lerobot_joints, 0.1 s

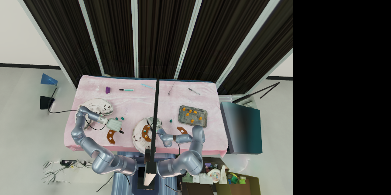R joints 51 -105 27 -107 -13 67 -83, 353 -14 66, -18 42 -89, 91 42 1, 37, tips -21 92 122, -37 126 140, -40 79 98, -50 82 79, -68 78 74. L joints -35 -85 -58 -37 37 -97 139, 289 246 121, -1 0 -100, -31 -95 0, 99, tips -8 63 138, 3 154 140, 15 78 86, 28 81 72, 46 79 68. Camera -146 24 1382, 51 0 -86, 4 -100 3
{"right_j1.pos": 51.5, "right_j2.pos": -104.5, "right_j3.pos": 27.0, "right_j4.pos": -106.8, "right_j5.pos": -12.8, "right_j6.pos": 67.3, "right_j7.pos": -82.6, "right_grip.pos": 35, "right_thumb_x.pos": -21.3, "right_thumb_y.pos": 91.9, "right_thumb_z.pos": 122.1, "right_index_x.pos": -36.6, "right_index_y.pos": 125.7, "right_index_z.pos": 139.7, "right_middle_x.pos": -39.8, "right_middle_y.pos": 78.6, "right_middle_z.pos": 97.7, "right_ring_x.pos": -50.5, "right_ring_y.pos": 82.4, "right_ring_z.pos": 78.7, "right_little_x.pos": -68.2, "right_little_y.pos": 78.0, "right_little_z.pos": 73.8, "left_j1.pos": -34.5, "left_j2.pos": -85.5, "left_j3.pos": -58.3, "left_j4.pos": -36.5, "left_j5.pos": 37.0, "left_j6.pos": -97.0, "left_j7.pos": 139.0, "left_grip.pos": 96, "left_thumb_x.pos": -7.8, "left_thumb_y.pos": 63.2, "left_thumb_z.pos": 138.0, "left_index_x.pos": 3.4, "left_index_y.pos": 154.3, "left_index_z.pos": 139.8, "left_middle_x.pos": 14.8, "left_middle_y.pos": 77.6, "left_middle_z.pos": 86.3, "left_ring_x.pos": 27.5, "left_ring_y.pos": 80.6, "left_ring_z.pos": 72.2, "left_little_x.pos": 46.0, "left_little_y.pos": 78.8, "left_little_z.pos": 68.2}

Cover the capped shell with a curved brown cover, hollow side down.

{"right_j1.pos": 50.9, "right_j2.pos": -105.2, "right_j3.pos": 26.3, "right_j4.pos": -105.4, "right_j5.pos": -13.8, "right_j6.pos": 66.3, "right_j7.pos": -82.0, "right_grip.pos": 21, "right_thumb_x.pos": -21.6, "right_thumb_y.pos": 91.2, "right_thumb_z.pos": 122.8, "right_index_x.pos": -36.6, "right_index_y.pos": 125.7, "right_index_z.pos": 139.7, "right_middle_x.pos": -39.8, "right_middle_y.pos": 78.6, "right_middle_z.pos": 97.7, "right_ring_x.pos": -50.5, "right_ring_y.pos": 82.4, "right_ring_z.pos": 78.8, "right_little_x.pos": -68.2, "right_little_y.pos": 77.9, "right_little_z.pos": 73.7, "left_j1.pos": -34.5, "left_j2.pos": -85.5, "left_j3.pos": -58.3, "left_j4.pos": -36.5, "left_j5.pos": 37.0, "left_j6.pos": -97.0, "left_j7.pos": 139.0, "left_grip.pos": 100, "left_thumb_x.pos": -7.9, "left_thumb_y.pos": 64.0, "left_thumb_z.pos": 137.8, "left_index_x.pos": 3.4, "left_index_y.pos": 153.8, "left_index_z.pos": 140.0, "left_middle_x.pos": 14.8, "left_middle_y.pos": 77.6, "left_middle_z.pos": 86.2, "left_ring_x.pos": 27.5, "left_ring_y.pos": 80.6, "left_ring_z.pos": 72.2, "left_little_x.pos": 46.0, "left_little_y.pos": 78.8, "left_little_z.pos": 68.2}
